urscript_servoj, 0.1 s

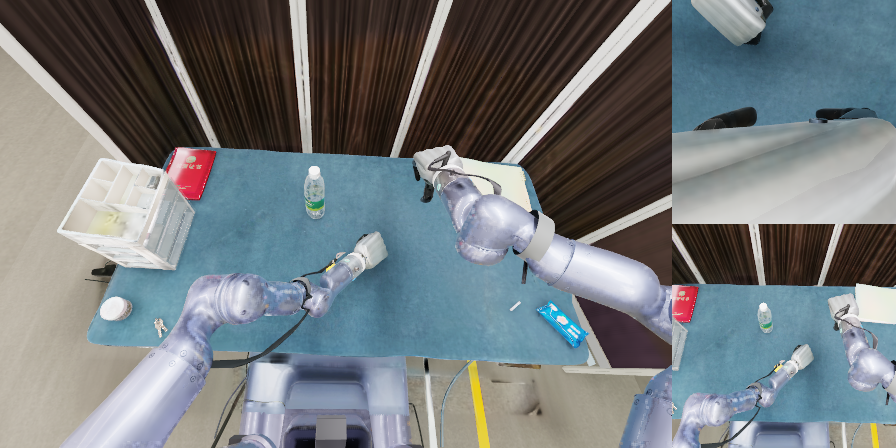R joints 61 -68 51 -95 31 59 -117, 533 -180 278, -1 3 -100, 99 14 -1, 54, tips -3 88 122, -14 132 142, -18 79 85, -37 77 79, -49 76 65. L joints -95 -120 3 -48 24 36 57, 450 -78 14, 1 0 -100, 64 -77 1, 30, tips 11 91 115, 32 119 141, 28 79 84, 40 80 69, 58 77 63. Camera 150 15 794, 46 0 -89, 8 -100 4
servoj([1.0616, -1.1871, 0.8824, -1.6654, 0.5416, 1.0254, -2.0453]) # right
rq_move(122) # right
set_thumb([-0.003, 0.088, 0.122]) # right
set_index([-0.014, 0.132, 0.142]) # right
set_middle([-0.018, 0.079, 0.085]) # right
set_ring([-0.037, 0.077, 0.079]) # right
set_little([-0.049, 0.076, 0.065]) # right
servoj([-1.6504, -2.0864, 0.0461, -0.8321, 0.4250, 0.6212, 0.9983]) # left
rq_move(180) # left
set_thumb([0.011, 0.091, 0.115]) # left
set_index([0.032, 0.119, 0.141]) # left
set_middle([0.028, 0.079, 0.084]) # left
set_ring([0.040, 0.080, 0.069]) # left
set_little([0.058, 0.077, 0.063]) # left

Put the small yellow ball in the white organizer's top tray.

rq_move(109) # right
set_thumb([-0.003, 0.089, 0.121]) # right
servoj([-1.7078, -1.9491, 0.0325, -1.0496, 0.3224, 0.6778, 1.0763]) # left
rq_move(255) # left
set_thumb([0.012, 0.091, 0.115]) # left
